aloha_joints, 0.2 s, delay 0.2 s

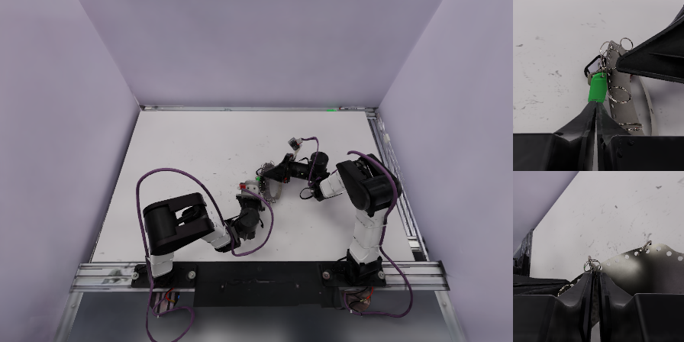R joints 18 117 41 69 -54 38, 341 -34 92, 30 95 -7, 68 -27 -68, 2. L joints -66 110 32 72 -58 -14, 282 9 87, 99 -14 -7, -13 -98 13, 3. Camera -110 11 854, 52 -1 -86, -1 -100 0
[-1.157, 1.927, 0.554, 1.250, -1.015, -0.249, 0.04, 0.316, 2.037, 0.716, 1.203, -0.939, 0.660, 0.02]

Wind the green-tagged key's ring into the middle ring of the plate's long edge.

[-1.161, 1.911, 0.566, 1.239, -1.032, -0.258, 0.03, 0.314, 2.021, 0.692, 1.173, -0.960, 0.675, 0.00]
